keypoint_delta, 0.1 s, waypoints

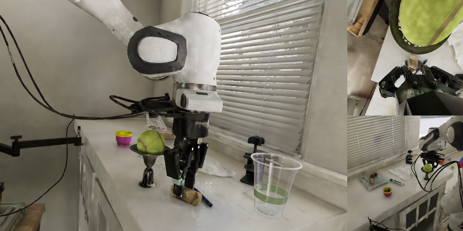R 41 213 473, 0 100 -1, 57 1 82, 40. Camera 241, 1 13 99, 100 -9 0

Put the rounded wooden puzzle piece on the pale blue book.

R500500500497500497503500504
